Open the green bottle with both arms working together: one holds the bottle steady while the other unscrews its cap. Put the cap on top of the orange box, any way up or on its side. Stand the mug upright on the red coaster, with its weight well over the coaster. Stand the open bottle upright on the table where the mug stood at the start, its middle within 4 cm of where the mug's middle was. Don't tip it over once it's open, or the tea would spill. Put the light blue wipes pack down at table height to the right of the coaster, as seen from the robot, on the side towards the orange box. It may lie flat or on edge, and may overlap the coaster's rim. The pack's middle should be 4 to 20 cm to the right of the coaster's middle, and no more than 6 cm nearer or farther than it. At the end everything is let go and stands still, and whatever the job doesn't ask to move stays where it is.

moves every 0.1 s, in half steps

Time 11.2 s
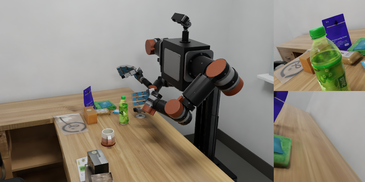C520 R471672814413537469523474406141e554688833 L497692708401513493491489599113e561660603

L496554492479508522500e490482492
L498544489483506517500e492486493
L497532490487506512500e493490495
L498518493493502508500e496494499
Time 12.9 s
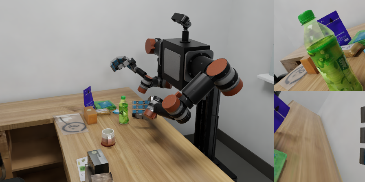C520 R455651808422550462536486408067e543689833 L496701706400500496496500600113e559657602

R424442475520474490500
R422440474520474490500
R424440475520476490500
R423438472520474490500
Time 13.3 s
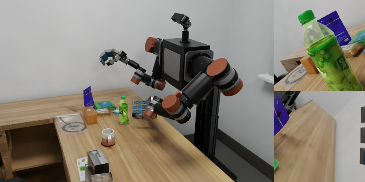C520 R438640802436564457553497416068e529688834 L496701706400500496496500600113e559657602

R433446478520474492500
R443454481520476492500
R469474491510486495500
R494490500
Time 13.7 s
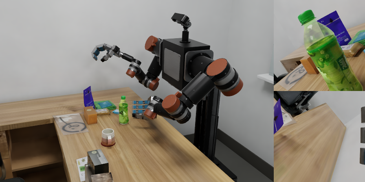C520 R429632799445571456565503424068e517686835 L496701706400500496496500600113e559657602

hold
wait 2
R500502487501498498500e496498494
R502506454499490496500e486496484
R507510411497478490500e475490470
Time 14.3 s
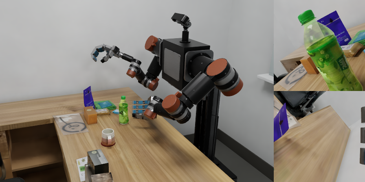C520 R429634791450573453569500428068e515685832 L496701706400500496496500600113e559657602

R517514372499468485500e463484457
R533514340502462484500e456478446
R553516317508456484500e450470437
R574522308517452483500e449462430
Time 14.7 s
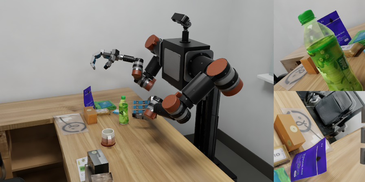C520 R438639755477580445587492452069e506679820 L496701706400500496496500600113e559657602

R593528313525452484500e452454427
R609536329532452488500e454450428
R616544357538456495500e462448435
R614552384545462499500e466444435
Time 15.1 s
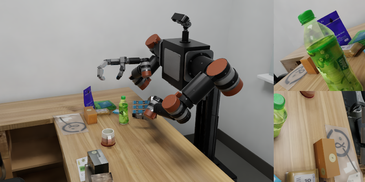C520 R462649721501594466598492482069e497669806 L496701706400500496496500600113e559657602

R598554416544468503500e474446442
R582554443543474505500e480452450
R561546467536482507500e487460459
R540532483525488507500e491470471
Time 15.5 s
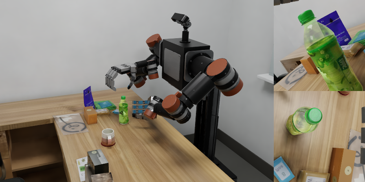C520 R478660710502600495600498498069e493660796 L496701706400500496496500600113e559657602

R522520493518494504500e495482483
R508506496506498502500e498492493
hold
hold
